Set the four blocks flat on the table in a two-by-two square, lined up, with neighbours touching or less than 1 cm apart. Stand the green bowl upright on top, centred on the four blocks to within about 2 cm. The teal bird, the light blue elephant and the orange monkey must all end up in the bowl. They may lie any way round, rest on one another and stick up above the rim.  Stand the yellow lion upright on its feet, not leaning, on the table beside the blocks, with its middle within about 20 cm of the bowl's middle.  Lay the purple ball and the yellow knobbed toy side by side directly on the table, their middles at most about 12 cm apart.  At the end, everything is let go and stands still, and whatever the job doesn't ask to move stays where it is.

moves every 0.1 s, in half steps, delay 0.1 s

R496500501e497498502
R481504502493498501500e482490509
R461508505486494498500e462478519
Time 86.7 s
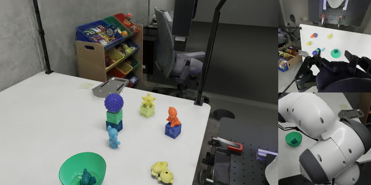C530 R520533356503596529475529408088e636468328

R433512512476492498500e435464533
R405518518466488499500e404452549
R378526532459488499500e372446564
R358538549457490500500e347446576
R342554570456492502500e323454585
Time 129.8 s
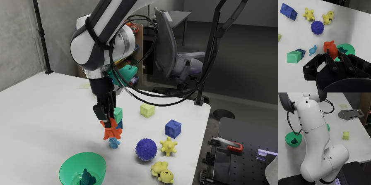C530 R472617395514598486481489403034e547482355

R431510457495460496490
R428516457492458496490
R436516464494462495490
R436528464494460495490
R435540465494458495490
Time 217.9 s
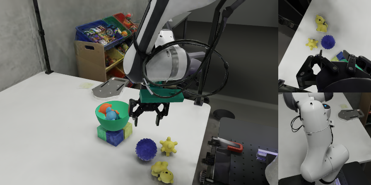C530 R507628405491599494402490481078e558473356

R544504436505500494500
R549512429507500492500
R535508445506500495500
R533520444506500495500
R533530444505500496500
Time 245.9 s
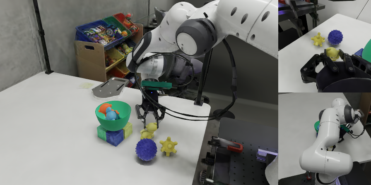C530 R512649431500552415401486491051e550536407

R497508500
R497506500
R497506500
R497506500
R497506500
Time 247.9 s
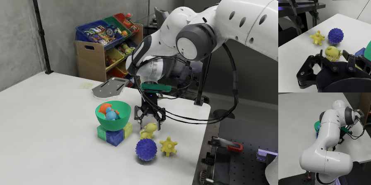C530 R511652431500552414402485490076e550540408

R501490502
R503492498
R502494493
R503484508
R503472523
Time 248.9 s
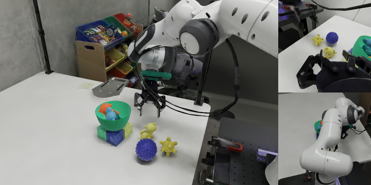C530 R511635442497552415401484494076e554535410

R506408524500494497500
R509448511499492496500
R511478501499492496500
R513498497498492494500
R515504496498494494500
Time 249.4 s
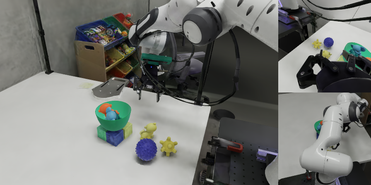C530 R510623445496552415402483494076e555530411

R513504497498494494500
R513504497498494494500
R509506498499494496500
R506506501
R500504503
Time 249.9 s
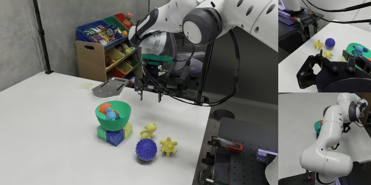C530 R512624444499552414401485492076e555530411

R497502502
R497500502
hold
hold
hold
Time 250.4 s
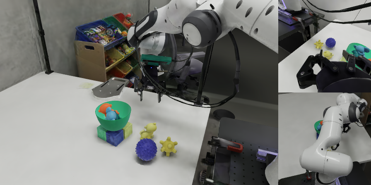C530 R512624445500552415402485491076e555531411

hold
hold
hold
hold
hold
hold
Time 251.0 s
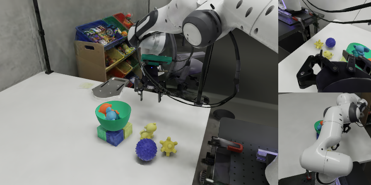C530 R512624445500552415402485491076e555531411

hold
hold
hold
hold
hold
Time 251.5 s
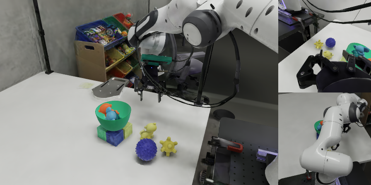C530 R512624445500552415402485491076e555531411

hold
hold
hold
hold
hold
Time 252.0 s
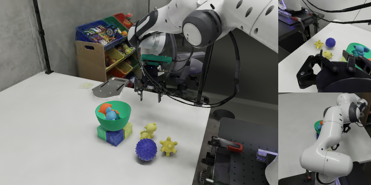C530 R512624445500552415402485491076e555531411

done
